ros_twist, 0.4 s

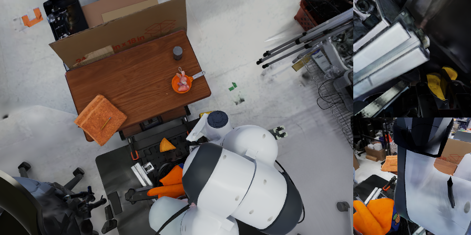R 182 -212 -6, -28 -6 -96, 57 -81 -11, 21. Camera 186 -17 1154, 16 -6 -99, -33 -94 0

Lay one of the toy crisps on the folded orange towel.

twist: {linear: {x: 0.018, y: 0.071, z: 0.122}, angular: {x: 0.07, y: 0.08, z: 0.05}}
gripper: {position: 0.000}
